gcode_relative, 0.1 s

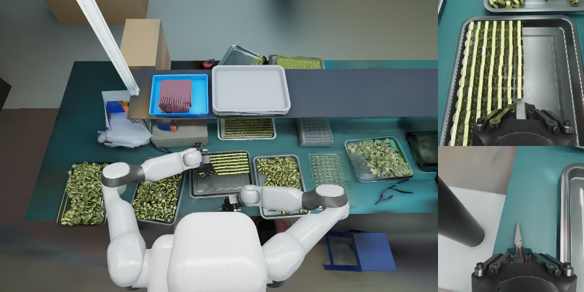R 246 -83 12, -9 41 -91, 98 19 -1, 11. L 448 -39 65, 3 -42 -91, -100 -6 0, 15. Camera 67 -36 1339, 40 -2 -92, -2 -100 2

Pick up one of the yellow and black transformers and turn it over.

T1 G91 G1 X7.6 Y-2.4 Z11.8 A0.2 B0.2 C-0.4 S0.0
T2 G91 G1 X0.0 Y0.0 Z0.0 A0.0 B0.0 C0.0 S15.2
